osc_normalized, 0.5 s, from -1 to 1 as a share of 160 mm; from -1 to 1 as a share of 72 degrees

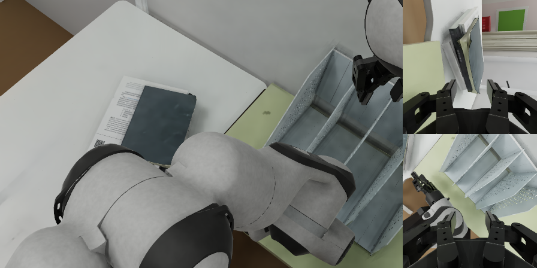R 415 -323 425, 0 0 -100, 0 -100 0, 44. L 477 -87 87, 74 61 -28, 22 17 96, 45. Camera 50 4 985, 50 -5 -87, -11 -99 0

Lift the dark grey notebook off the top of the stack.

[-0.001, 0.000, 0.008, 0.001, -0.003, -0.001, -0.06, 0.215, 0.272, -0.123, 0.000, 0.000, 0.000, -0.06]
